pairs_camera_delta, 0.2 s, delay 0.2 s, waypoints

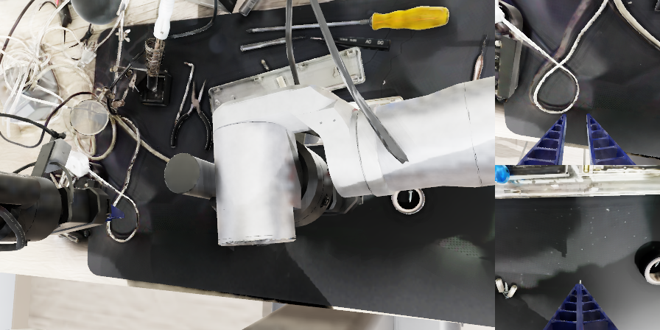R 117 52 649, 39 10 92, 92 -8 -38, 2. L -226 85 768, 38 10 92, 91 -24 -35, 25. Camera 696, -38 -10 -92

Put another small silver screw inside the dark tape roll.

R: position x=+53 y=-5 z=-21 rotation rx=-0.2 ry=+0.0 rz=+0.5 grip=-2 | L: position x=+60 y=+0 z=-19 rotation rx=+1.6 ry=+0.5 rz=+3.0 grip=-7
